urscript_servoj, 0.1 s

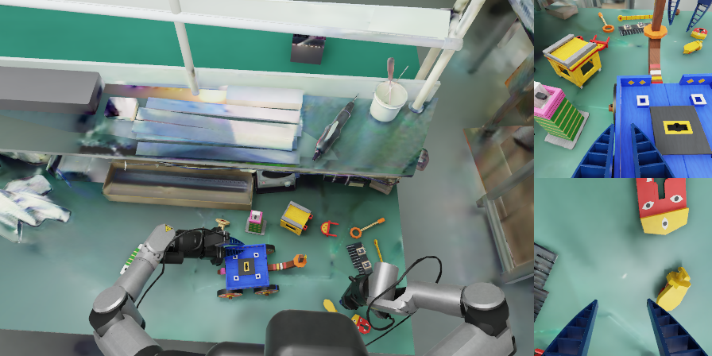R joints -68 -71 102 -114 124 -40 -68, 291 -230 60, 9 10 -99, -80 60 -1, 53. L joints -37 52 -48 -61 -44 -57 17, 408 139 125, 14 -85 -50, -99 -16 0, 17. Camera 57 56 1356, 45 1 -89, 6 -100 2
servoj([-1.1878, -1.2355, 1.7758, -1.9892, 2.1651, -0.6946, -1.1943]) # right
rq_move(124) # right
servoj([-0.6430, 0.9035, -0.8373, -1.0699, -0.7750, -0.9964, 0.2975]) # left
rq_move(212) # left

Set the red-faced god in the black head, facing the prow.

servoj([-1.1856, -1.2334, 1.7726, -1.9924, 2.1704, -0.6999, -1.1881]) # right
rq_move(121) # right
rq_move(211) # left
